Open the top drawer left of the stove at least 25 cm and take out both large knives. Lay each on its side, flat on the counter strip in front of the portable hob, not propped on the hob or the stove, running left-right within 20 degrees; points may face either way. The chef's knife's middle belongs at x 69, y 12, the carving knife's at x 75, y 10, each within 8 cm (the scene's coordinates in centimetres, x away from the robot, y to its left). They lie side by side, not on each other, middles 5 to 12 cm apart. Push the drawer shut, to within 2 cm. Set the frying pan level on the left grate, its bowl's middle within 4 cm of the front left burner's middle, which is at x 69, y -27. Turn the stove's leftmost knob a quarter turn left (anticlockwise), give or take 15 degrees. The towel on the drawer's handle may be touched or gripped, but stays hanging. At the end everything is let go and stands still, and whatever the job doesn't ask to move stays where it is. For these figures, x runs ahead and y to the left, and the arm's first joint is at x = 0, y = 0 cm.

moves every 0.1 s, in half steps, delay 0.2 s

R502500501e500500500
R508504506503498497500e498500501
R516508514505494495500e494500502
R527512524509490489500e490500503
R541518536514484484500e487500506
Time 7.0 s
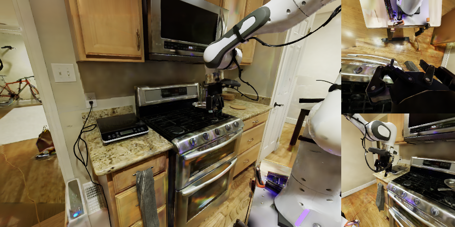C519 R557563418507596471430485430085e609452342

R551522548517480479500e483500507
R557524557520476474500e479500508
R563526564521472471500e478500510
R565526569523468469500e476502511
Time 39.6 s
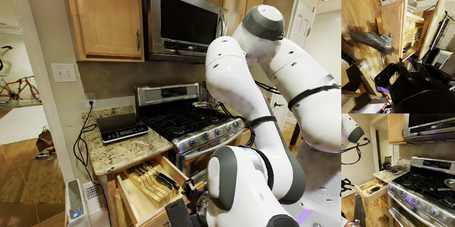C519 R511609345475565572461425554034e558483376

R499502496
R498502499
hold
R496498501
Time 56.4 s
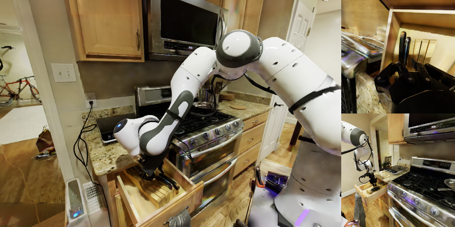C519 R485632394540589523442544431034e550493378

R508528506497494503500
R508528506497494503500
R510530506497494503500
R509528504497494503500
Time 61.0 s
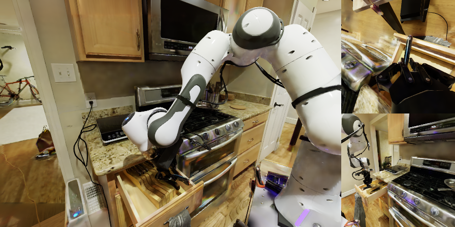C519 R506619378551585512452539422021e560479374

R568432431507516504490
R564412431510524508490
R541386447515538510490
R520366466522546513490
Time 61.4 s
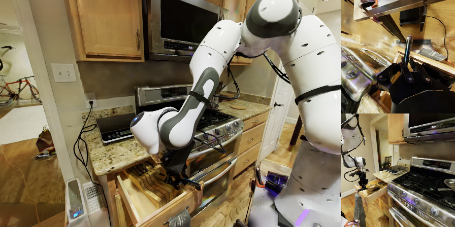C519 R515616369551585510450539423021e565472369

R499358482525550516490
R490356488527552515490
R480370495524552518490
R473384499522552521490
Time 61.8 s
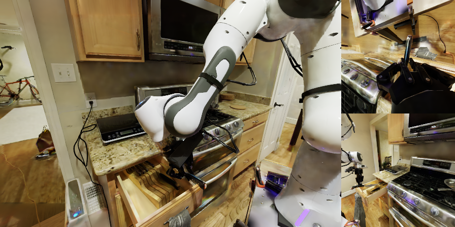C519 R516602364547588505433540438021e574462358

R453412511518550526490
R437438521515546533490
R421460528513542538490
R411476533511540540490
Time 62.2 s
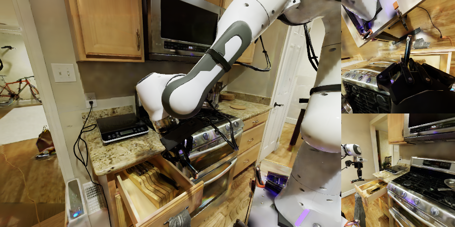C519 R510587367536593504414535463021e583456347

R434482522507530531490
R432484523507530531490
R423484523505532534490
R434482516504526528490
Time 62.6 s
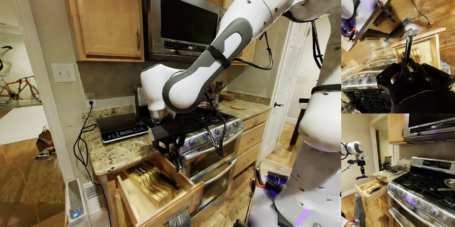C519 R500586373521598505405522476021e584456346

R429484520504528530490
R420486524505530534490
R431488519504524528490
R426490526504526530490
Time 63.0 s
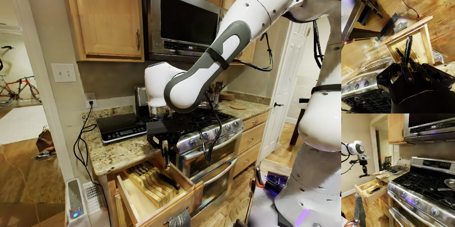C519 R492586377507600507401508489021e584456347

R418490533507528533490
R429490528506524528490
R423492529506526529490
R413492530505528534490
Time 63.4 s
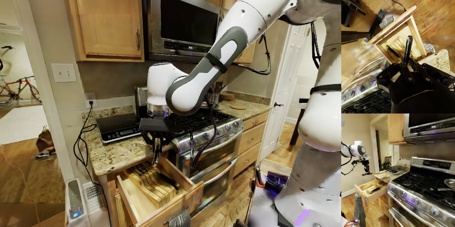C519 R482585382492599510400492501021e583457350

R423490523506524528490
R416490525504526530490
R405488532505528534490
R416486527504524530490
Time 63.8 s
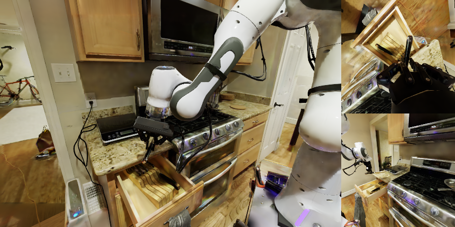C519 R473586388478596515404476512021e581459355

R409488531505526532490
R402488537505530534490
R413486532504526528490
R406488536505528532490
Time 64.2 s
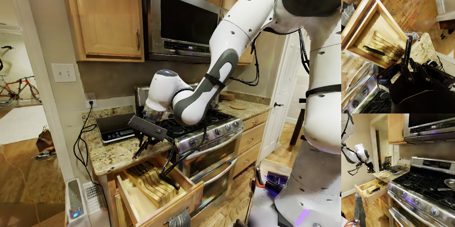C519 R464586392465591522411461522021e576461358

R399488540506530536490
R412486535506524529490
R403488541505526534490
R392484546505528534490
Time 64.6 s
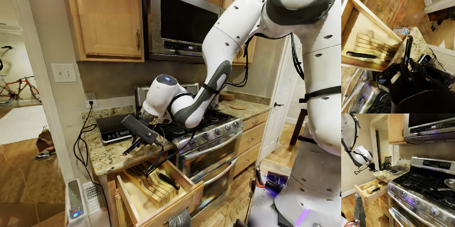C519 R456586396457586528419449530021e571464359

R409486540507524531490
R423486528506518523490e396548365
R413492532510520528490e376576337
R396494543513524534490e366606331
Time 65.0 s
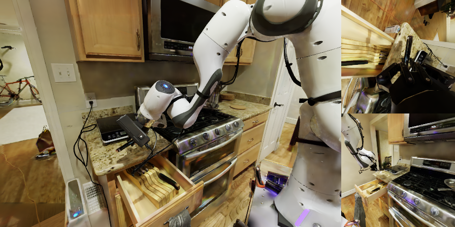C519 R449587401451581533428441537021e562469355

R392490546515522533490e379610353
R392512551516516529490e387622392
R398534545516508520490
R415550538510504514490
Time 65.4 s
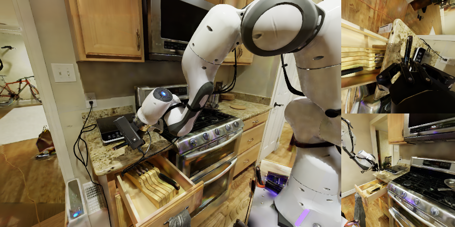C519 R443589406447575539439434544021e549477339

R432552538508502508490
R440544531506500507490
R445532526504500507490
R448524516502500508490e477540521
